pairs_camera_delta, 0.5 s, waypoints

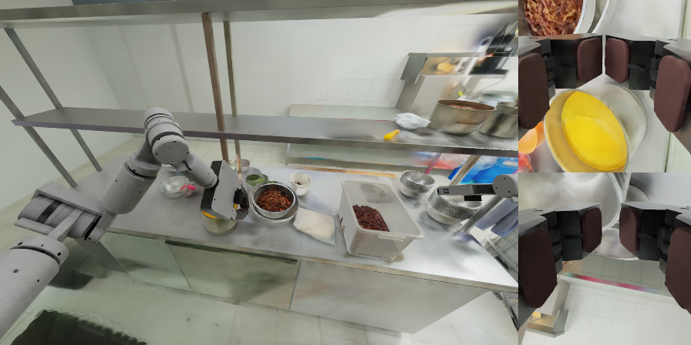R 918 95 870, 30 14 95, -95 1 30, 26. L -58 153 736, 27 44 86, -15 90 -41, 14. Base. Camera 769, -1 -82 -58

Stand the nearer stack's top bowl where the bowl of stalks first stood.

R: position x=+5 y=-5 z=+29 rotation rx=+0.0 ry=+0.0 rz=+0.0 grip=+10 | L: position x=+0 y=+0 z=+0 rotation rx=+0.0 ry=-0.1 rz=-0.1 grip=-1 | base forward=+0 left=+0 turn_left=+0.0
